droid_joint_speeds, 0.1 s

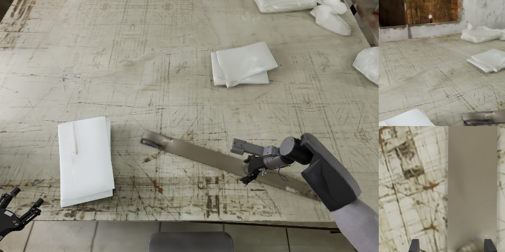R joints 35 54 -46 -96 3 45 69, 406 -209 60, 5 34 -94, 94 -33 -7, 70. L joints 50 17 -70 -122 -41 21 -66, 261 428 290, 90 -36 -25, -37 -93 0, 70. Camera 157 5 884, 47 0 -88, 0 -100 0

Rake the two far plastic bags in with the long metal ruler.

[0.46, 0.11, -0.63, 0.18, -0.12, 0.01, 0.02, 0.00, 0.00, 0.00, 0.00, 0.00, 0.00, 0.00, 0.00, 0.00]
